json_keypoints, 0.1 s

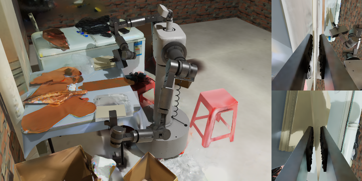R 427 -290 82, 56 -70 -45, 28 -35 89, 8. L 435 430 50, 4 -98 -21, 1 -21 98, 8. Camera 408 1623 1056, -8 -82 -56, -99 10 0
{"right": {"points": [360.0, -206.0, 135.7, 422.8, -284.9, 69.1, 430.8, -294.9, 94.6]}, "left": {"points": [430.9, 547.0, 75.8, 435.3, 426.8, 64.2, 435.1, 432.7, 36.8]}}

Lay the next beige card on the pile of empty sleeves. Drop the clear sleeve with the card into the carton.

{"right": {"points": [364.0, -211.0, 159.9, 429.9, -293.1, 101.6, 435.2, -299.4, 119.8]}, "left": {"points": [425.0, 567.2, 95.5, 429.5, 447.9, 79.9, 429.3, 452.1, 60.4]}}
